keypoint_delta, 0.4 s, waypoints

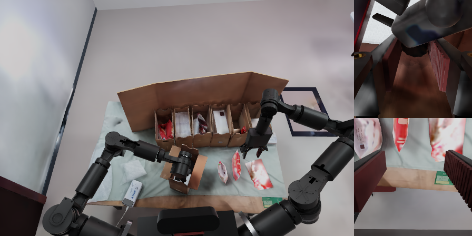R 353 1031 438, 5 99 -10, 100 -4 6, 63. L -23 1228 407, -10 99 9, -26 6 -96, 29. Camera 1300, -2 84 55, 100 3 0

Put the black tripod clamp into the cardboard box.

R500500500495501500504500500 L500507499502499513495500491
